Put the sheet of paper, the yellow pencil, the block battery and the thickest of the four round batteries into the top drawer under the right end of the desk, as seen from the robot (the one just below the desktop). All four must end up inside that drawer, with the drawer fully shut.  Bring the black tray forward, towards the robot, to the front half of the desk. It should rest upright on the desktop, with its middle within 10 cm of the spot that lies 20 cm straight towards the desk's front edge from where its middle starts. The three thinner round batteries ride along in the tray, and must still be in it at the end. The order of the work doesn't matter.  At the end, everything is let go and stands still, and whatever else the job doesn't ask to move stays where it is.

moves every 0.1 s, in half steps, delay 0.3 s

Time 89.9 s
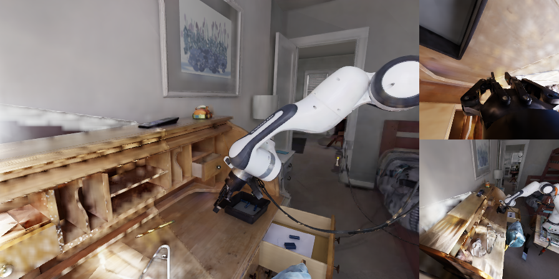C512 R496613437444583507490501401036e605498372

R392528537501502523500
R412526533500502521500
R411528536500504521500
R407530539503504522500
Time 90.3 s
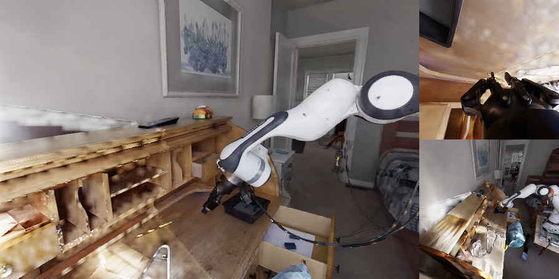C512 R483615438437578507490501401036e601507376

R399528539503504524500
R415526537502504520500
R424528538501504518500
R432526538503504516500
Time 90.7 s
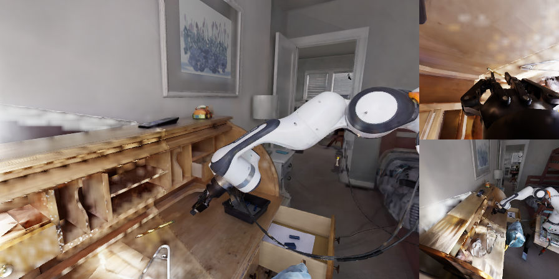C512 R473617439432573508490501401036e598515378

R435522535503504516500
R442522528502502514500
R449520526502502512500
R458520526504502511500
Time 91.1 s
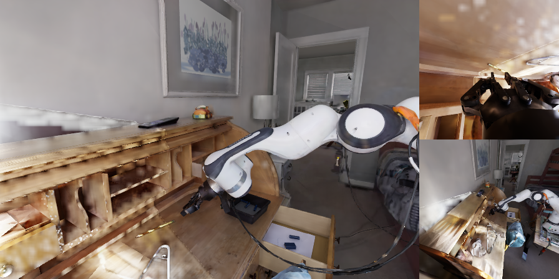C512 R464619441427568508489500401036e595525379

R464518526503502510500
R468518525502500508500
R472518523502500508500
R471518521502500508500
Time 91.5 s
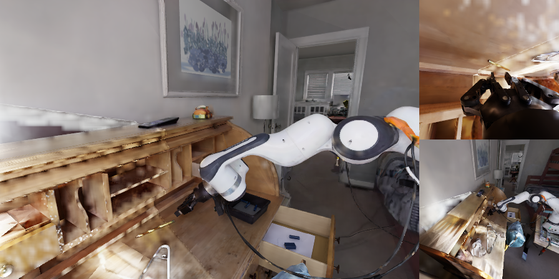C512 R459620442424565509488499401036e592532379

R478518517
R484518515
R490516516
R492516515
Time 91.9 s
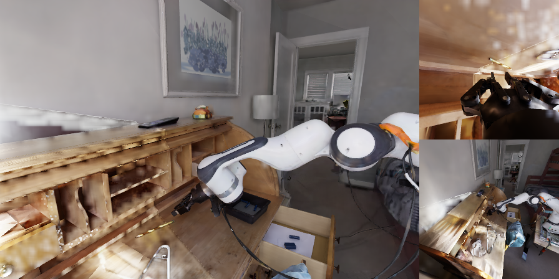C512 R455620443423562510487500401036e591536378

R494514514
R493514512
R495512512
R495506510
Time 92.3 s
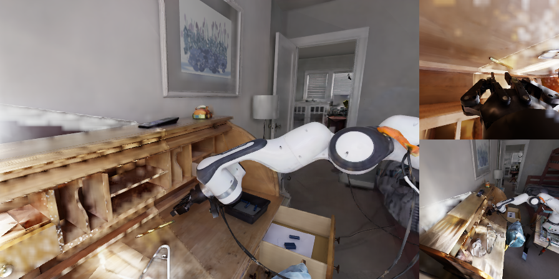C512 R455620443422562510487500401036e590538378

R496500507
R497494503
R498494501
R499496498
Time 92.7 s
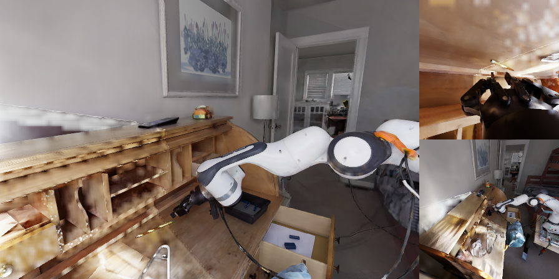C512 R454623445422562510487500401036e590541378

hold
hold
hold
hold
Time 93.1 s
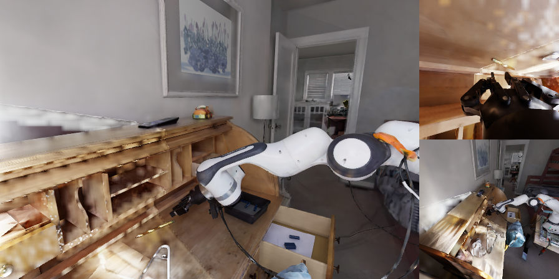C512 R454622445421561510487500401036e590542378

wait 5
R502504499
R500506500
R495514504
R491524505
R485534507
R479542513
R477540513
R479534513
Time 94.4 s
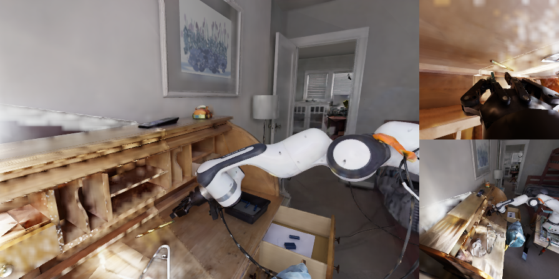C512 R454624444422562509489500401036e590544377

R481526512501504504500
R485520511502504506500
R487516512501504504500
R489516512
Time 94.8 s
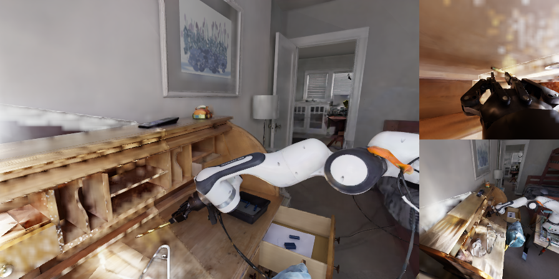C512 R452631444422562508489500401036e588552375

R490510509499504502495
R494510508499504502495
R495510506
R497508503
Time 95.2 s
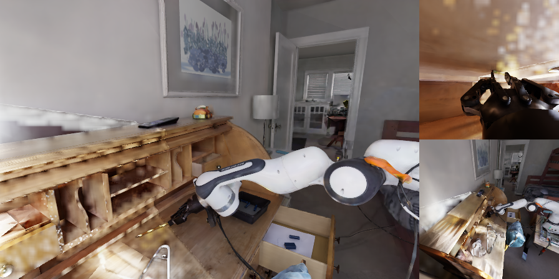C512 R451632445421561509489501401035e588557373

R497506503
R498506501
R499506502
R498504501
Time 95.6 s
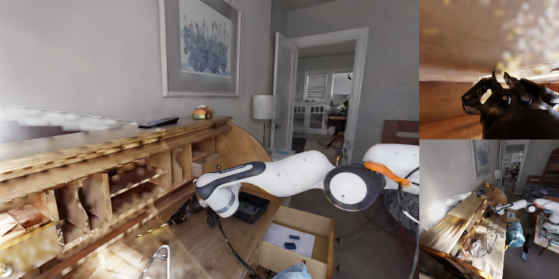C512 R451633446421561509489501401031e588560373

hold
hold
R501500502500500500494
R502500501500500500494
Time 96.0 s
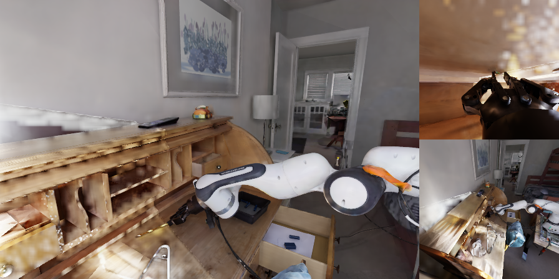C512 R450633446421561510488500401031e587562372

hold
hold
hold
hold
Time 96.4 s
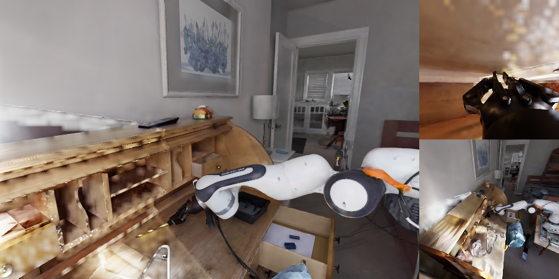C512 R450633446421560510487500401025e587562371

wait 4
R502500499500500500494
R502500499500500500494
hold
hold
hold
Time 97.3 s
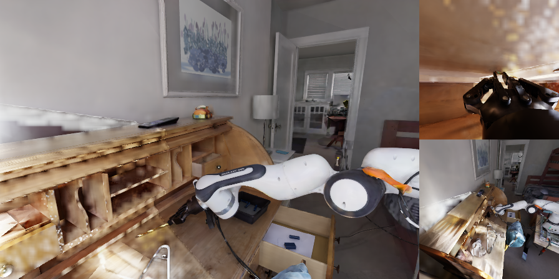C512 R450633446421560510487500401019e587562371

hold
hold
hold
hold
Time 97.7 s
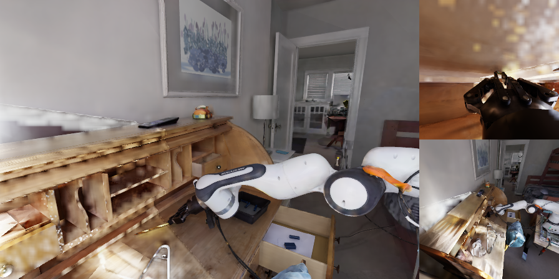C512 R451633446421561510487500401019e587562372

hold
R500502500500500500495
R500502500500500500495
hold
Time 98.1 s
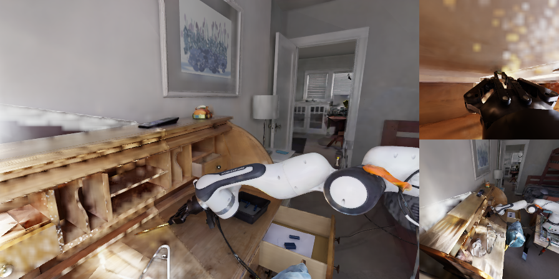C512 R451633446421561510487500401019e587561372

hold
hold
hold
hold
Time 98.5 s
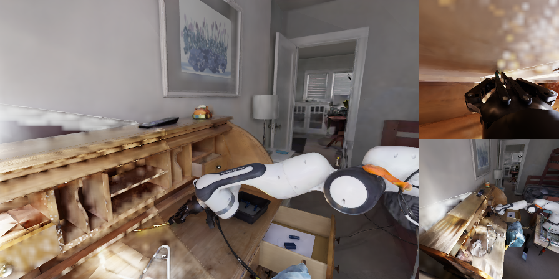C512 R451633446421561510487500401014e588561372

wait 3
R501502496499496498500
R504502493499492498500
R507502488499488496500
R509502481498482494500
R513502475496480493494
R515502473496478493494
R514502477496482495500
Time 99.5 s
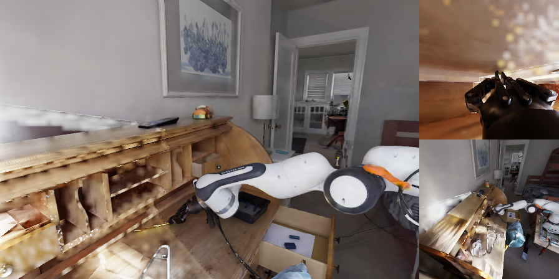C512 R451633445421561508492502400013e588560373

R514502477496482495490
R515504474496482493491
R513504475496484493491
R515504474498482492491
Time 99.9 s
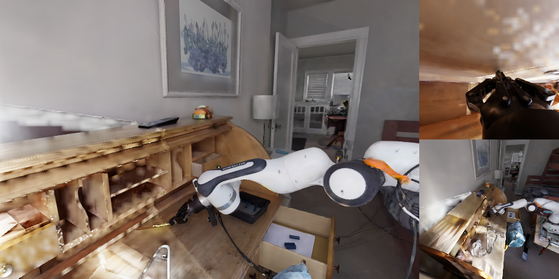C512 R452633443422563501500502400009e589557375

R515504474498482492492
R514504479500484494492
R512504484500488494493
R509504489498492494493
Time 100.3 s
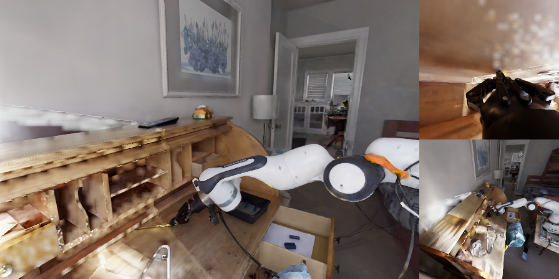C512 R453633441423564495506501400008e589555376

R510504491498494494493
R508504491499494496493
R508504491501496496493
R506504494
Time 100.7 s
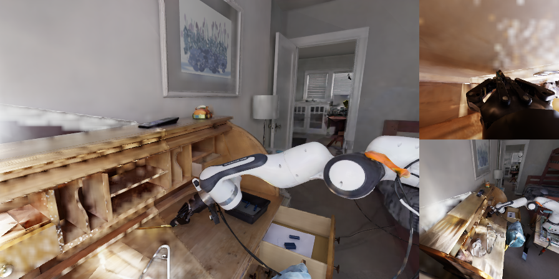C512 R454633440423564494508501400007e590554377

R506504494
R505504496
R505504496
R504504499
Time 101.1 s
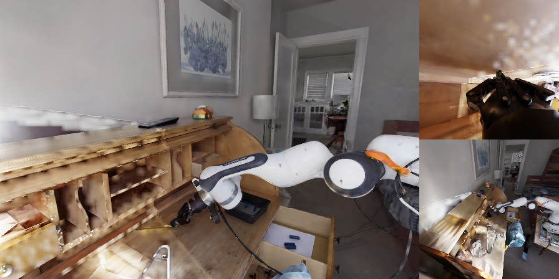C512 R454633439424565493510501401007e590553377

R502504499
R502504499
R502504501
R502504501
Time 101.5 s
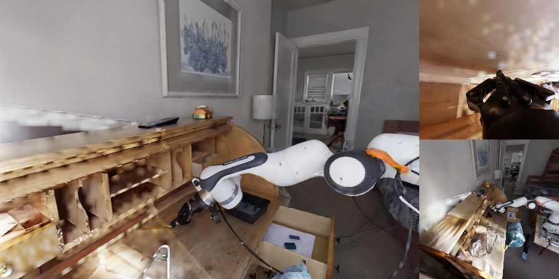C512 R454633439424565492511501401007e590552378

R502504501
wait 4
R504498499499498498493
R508490498
R516472491502492493493
R523454487503488491493
R541432485507482488493
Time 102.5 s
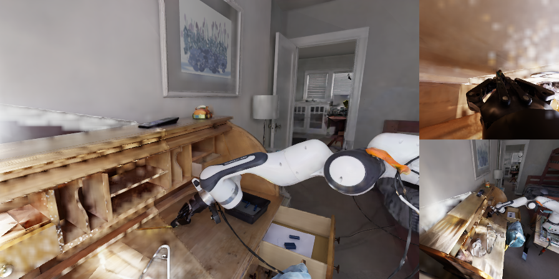C512 R455633438425566492511501401007e591549378

R557410487508478485493
R575404494509476483493
R590408500511476482493
R599418501511476482493
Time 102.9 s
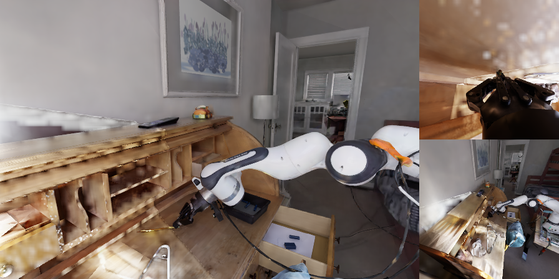C512 R459631436429570487519501402007e593541380

R577436499509482487493
R575440498509482487493
R575440498510480486493
R580434501510478486493
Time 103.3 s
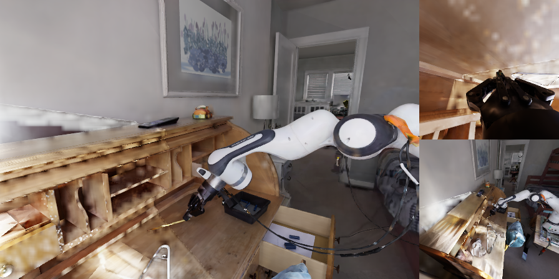C512 R472623435438577482531502405007e598526383

R561436502510484491493
R562432506510484493493
R566432505512482490493
R575432504512478490493
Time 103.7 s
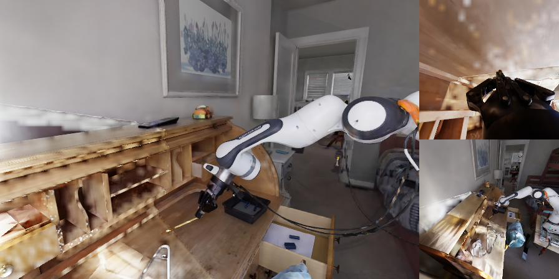C512 R485619434447582478541502409007e603516383

R556436506510482493493
R557436510509484495493
R562440510511484495493
R571442512510484493493
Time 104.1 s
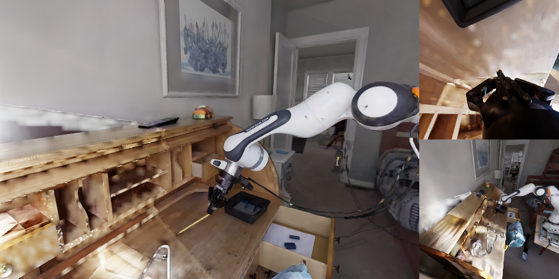C512 R497616434455586476550501413007e607507382

R552446511510488497493
R552446513508490498493
R557450516508490500493
R567452519510488499493
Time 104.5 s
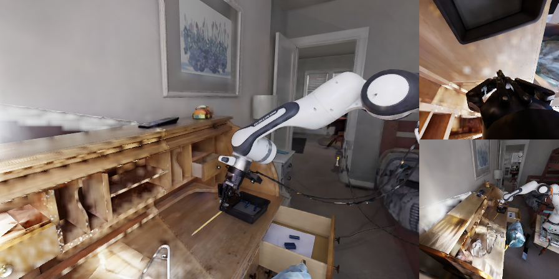C512 R510613435462589474557500418007e612500380

R548452519509492501493
R550454520509494501493
R553458522507494502493
R563462522507494502493
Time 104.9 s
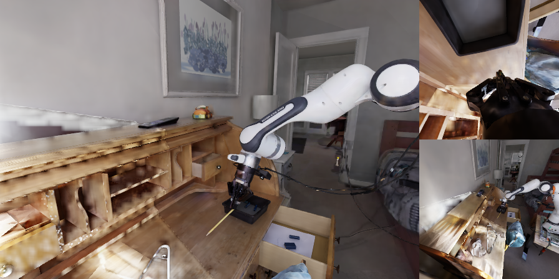C512 R523612436467591474561499421007e617495379

R547462523507496504493
R549462525507496504493
R550462527507496504493
R559464530507496504493
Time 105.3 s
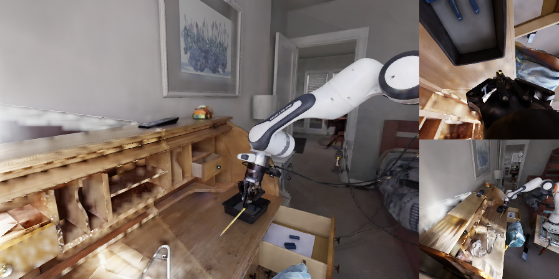C512 R534612437470592474563498422007e621491378

R542462529508496506493
R547462530508496506493
R549462531508496506493
R558464532507496504493
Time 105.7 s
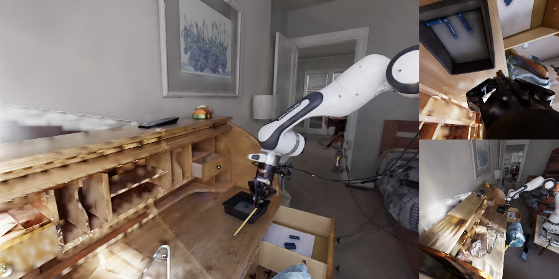C512 R547613438472592473564498423007e626487377

R541464531507496504493
R544464533507496504493
R548464533510496505493
R557466537510496505493
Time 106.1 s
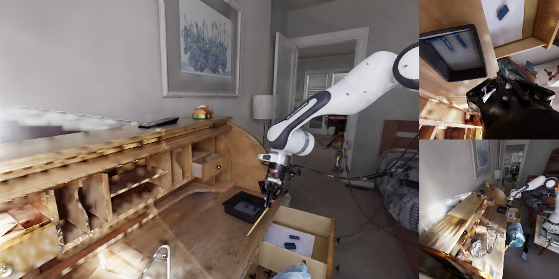C512 R559613440473592473566497425007e630485376

R543464537510496505493
R545464538509496503493
R550464539509496503493
R558466541509496503493
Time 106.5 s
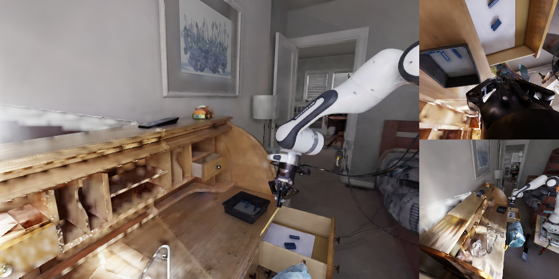C512 R570614441474593473567497426007e633483375

R543466539507496504493
R546468540507496504493
R548472542509496503493
R558474545509496503493
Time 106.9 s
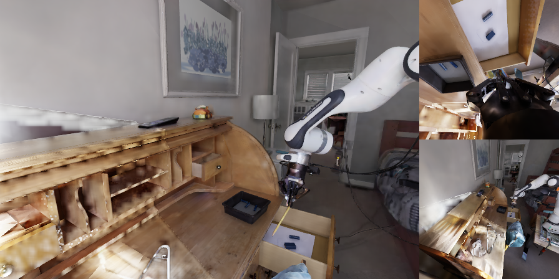C512 R582615443476593473568496427007e636482374

R536472541510496505493
R534484544510496505493
R535498546509496503493
R531502545509496503493
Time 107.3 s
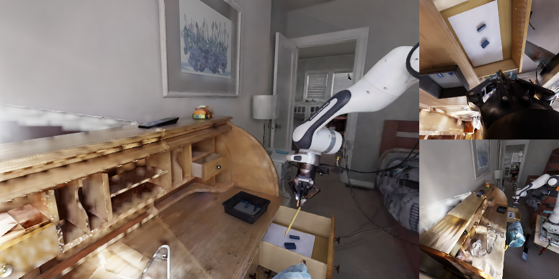C512 R595616444477593473569496428007e640481375

R523524549511498503493
R515546554512498505493
R504554555512498505493
R494568556512498505493
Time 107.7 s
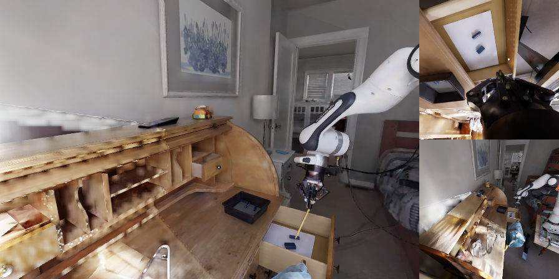C512 R602619444478593472570495429007e641481376

R487574559512500505493
R481580560512500505493
R475560562512500505493
R472562567512500507493
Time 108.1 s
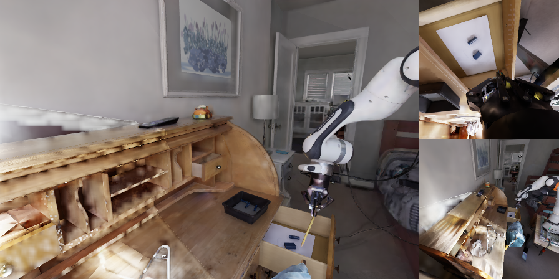C512 R607630443479593471571495430007e642485381

R472566571512502507493
R472576571512502507493
R469562570512502507493
R469566570511502507493
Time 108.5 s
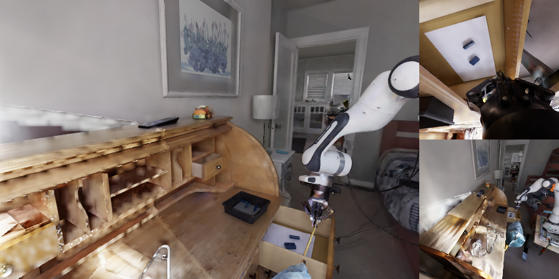C512 R608642443480594471571494430007e641492387

R467564571511502509493
R470558572513504509493
R500500500500500500493
R500500500500500500493
